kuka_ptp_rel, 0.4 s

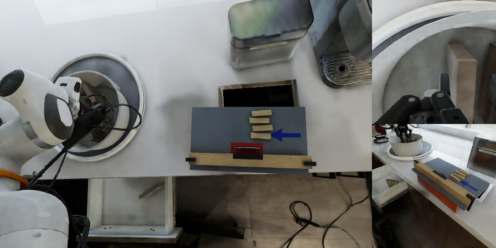R joints 10 20 18 -98 -8 113 -13, 568 265 137, -7 -4 -100, -68 73 2, 40. Camera 456 -173 881, 17 17 -97, 9 -98 -16

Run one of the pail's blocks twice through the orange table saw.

PTP_REL {A1 -0.03, A2 0.60, A3 -0.13, A4 -0.97, A5 -0.07, A6 1.76, A7 -0.22}
GRIP(39.7)
